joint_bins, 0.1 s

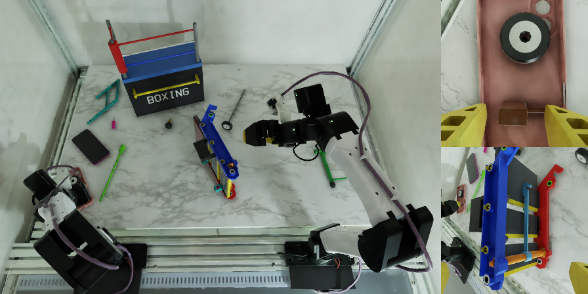R joints 19 73 68 -51 -38 14, 262 -115 245, 25 72 -65, 36 -69 -63, 92. L joints 48 62 21 -20 9 18, 182 455 29, 45 23 -87, 46 -89 0, 44. Camera -170 -5 946, 50 -1 -87, -1 -100 1

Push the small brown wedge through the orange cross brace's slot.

128 128 128 128 128 128 254 127 128 128 128 128 127 124
